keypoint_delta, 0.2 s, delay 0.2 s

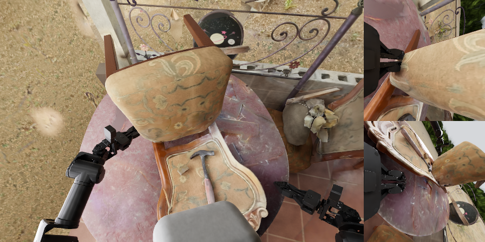R 397 879 115, -70 42 58, 72 35 60, 0. L -276 818 408, 56 40 73, 79 1 -61, 0. Camera 960, -6 88 47, 100 6 0

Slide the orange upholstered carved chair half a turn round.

R502502509500502499500500500 L525497516511496491513496493
